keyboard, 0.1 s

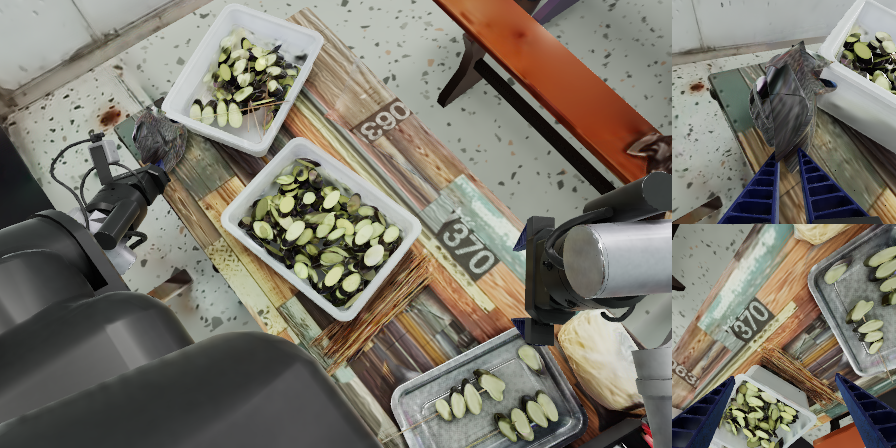R 268 687 156, 3 99 14, -10 15 -98, 102. L -373 883 453, 3 55 84, 94 -29 15, 21. Camera 930, 0 94 34, 100 0 0

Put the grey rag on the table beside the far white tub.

L> f1 w3 x6
